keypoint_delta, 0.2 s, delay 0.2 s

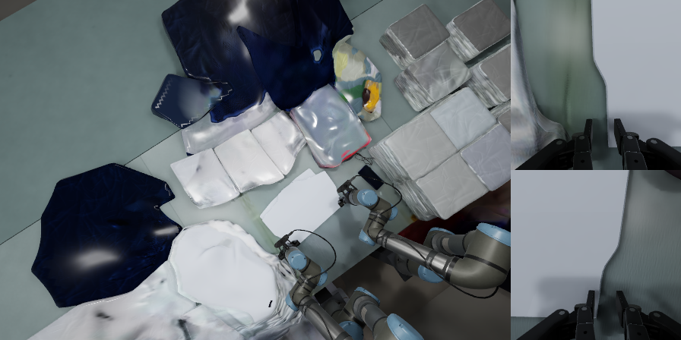R 511 1464 16, -3 100 4, 76 0 65, 30. L 185 1461 -259, -3 100 4, 76 0 65, 30. Camera 1494, 1 99 12, 100 -1 0

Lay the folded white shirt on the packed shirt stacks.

R500504499497499497504499503 L500505500497499497503499502
